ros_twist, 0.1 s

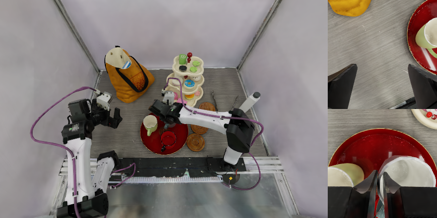R 263 24 126, 67 7 -74, 2 -100 -8, 8. L 216 288 221, 72 -32 -61, -42 -91 -1, 86. Camera -116 16 854, 50 2 -87, -1 -100 -2

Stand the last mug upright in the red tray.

right_twist: {linear: {x: 0.000, y: 0.000, z: 0.000}, angular: {x: 0.00, y: 0.00, z: 0.00}}
right_gripper: {position: 0.000}
left_twist: {linear: {x: 0.000, y: 0.000, z: 0.000}, angular: {x: 0.00, y: 0.00, z: 0.00}}
left_gripper: {position: 0.086}
